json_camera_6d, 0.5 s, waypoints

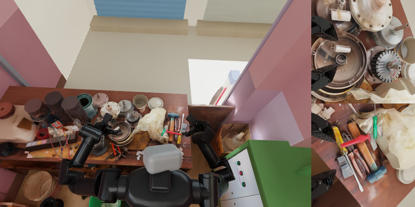R 252 211 1354, -32 20 93, 61 -71 36, 65. L -330 206 1348, 26 11 96, 84 47 -28, 55. Camera 1377, 2 -54 -84
{"right": {"position": [0.252, 0.211, 1.354], "rotation": [-0.724, -0.681, -0.105, 0.612, -0.705, 0.358], "gripper": 0.065}, "left": {"position": [-0.330, 0.206, 1.348], "rotation": [0.486, -0.874, -0.031, 0.835, 0.474, -0.278], "gripper": 0.055}}

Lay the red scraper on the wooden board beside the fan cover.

{"right": {"position": [0.182, 0.226, 1.383], "rotation": [-0.939, -0.341, -0.043, 0.267, -0.804, 0.532], "gripper": 0.046}, "left": {"position": [-0.343, 0.203, 1.358], "rotation": [0.528, -0.848, 0.041, 0.815, 0.492, -0.306], "gripper": 0.051}}
